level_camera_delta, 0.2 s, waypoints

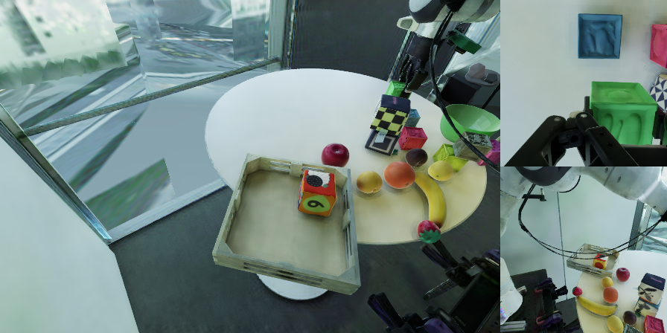R 483 386 704, -1 100 -1, -19 -1 -98, 50. Camera 518, 0 72 69, 100 0 0

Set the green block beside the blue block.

R502529512501499499460
